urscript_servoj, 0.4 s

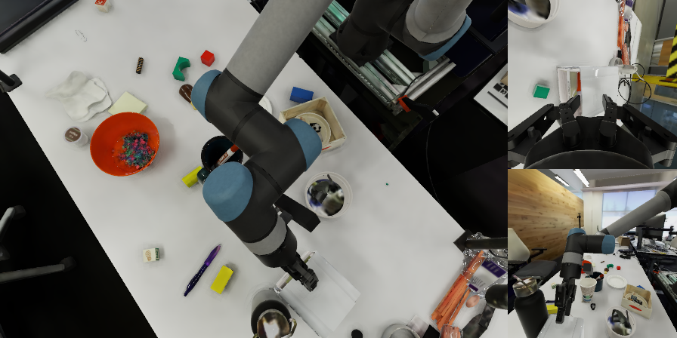R joints -171 -61 93 -123 -50 181, 588 386 157, -9 64 -76, -11 76 64, 44. Camera 646 306 806, -18 -22 -96, -79 61 0
servoj([-2.9906, -1.0567, 1.6290, -2.1504, -0.8701, 3.1515])
rq_move(122)

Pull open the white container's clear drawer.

servoj([-3.0294, -1.0622, 1.6471, -2.1298, -0.8706, 3.1017])
